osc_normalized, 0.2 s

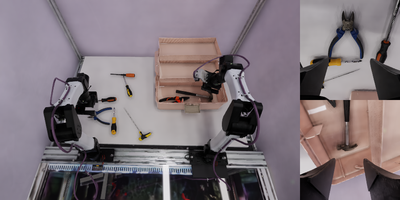R 365 -329 167, 33 28 -90, 94 -18 29, 58. L 248 340 99, 0 16 -99, 99 11 1, 87. Camera -205 -8 944, 52 2 -85, 3 -100 -1

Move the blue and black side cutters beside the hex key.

[0.000, -0.002, -0.002, 0.000, 0.000, 0.000, -0.26, 0.000, -0.003, 0.002, -0.005, 0.003, -0.003, -0.91]
